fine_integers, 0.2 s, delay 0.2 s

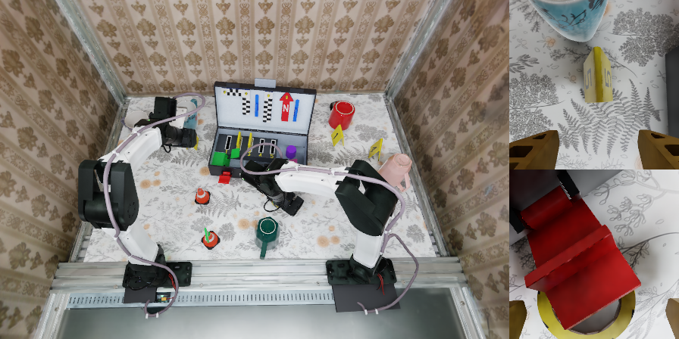R 237 -79 40, 26 -21 -94, -64 -77 0, 92. L 430 256 114, 52 -6 -85, -11 -99 1, 50. Camera -159 8 901, 51 0 -86, -1 -100 -1
23663,-7943,3979,28105,-10104,4930,9207,43030,25646,11382,29848,-1571,8480,5012

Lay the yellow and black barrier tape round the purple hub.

24393,-7761,3324,28168,-10050,5044,9296,43033,25646,11384,29841,-1572,8502,4940
